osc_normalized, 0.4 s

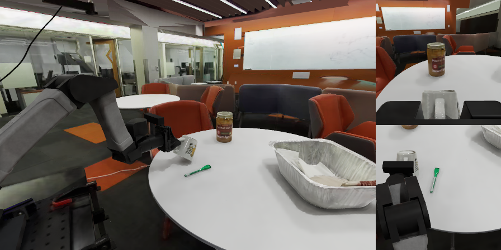R 550 236 101, 98 20 -2, 20 -98 -2, 12. Camera 204 -413 419, 50 81 -31, 84 -53 -3

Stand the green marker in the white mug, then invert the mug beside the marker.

[-0.032, -0.014, -0.036, 0.018, -0.033, -0.012, 1.00]
